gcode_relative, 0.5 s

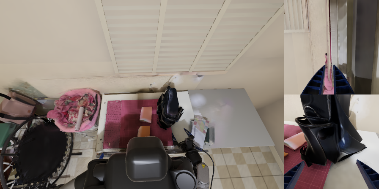R 248 -317 119, 93 26 -26, 28 -96 3, 102. L 116 307 1, 97 -26 -1, -1 0 -100, 15. Camera 40 -7 1115, 49 -3 -87, -4 -100 1

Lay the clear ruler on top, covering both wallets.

T2 G91 G1 X14.4 Y-3.2 Z0.5 A0.0 B0.0 C0.0 S16.2
